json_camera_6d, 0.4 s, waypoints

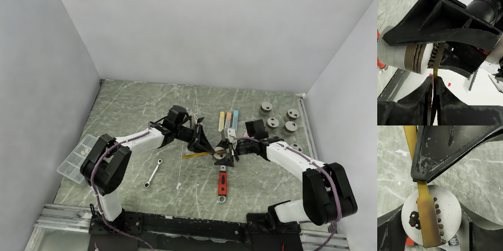R 113 125 857, -94 21 28, -3 -85 53, 56. L 88 96 814, 93 31 17, 33 -58 -75, 6. Camera 901, 0 -53 -85
{"right": {"position": [0.113, 0.125, 0.857], "rotation": [-0.349, -0.489, -0.799, -0.032, -0.846, 0.532], "gripper": 0.056}, "left": {"position": [0.088, 0.096, 0.814], "rotation": [0.133, -0.753, 0.644, 0.332, -0.578, -0.745], "gripper": 0.006}}

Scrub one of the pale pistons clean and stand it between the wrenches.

{"right": {"position": [0.114, 0.123, 0.859], "rotation": [-0.359, -0.482, -0.799, -0.021, -0.852, 0.523], "gripper": 0.014}, "left": {"position": [0.080, 0.116, 0.821], "rotation": [0.055, -0.809, 0.586, 0.353, -0.533, -0.769], "gripper": 0.000}}
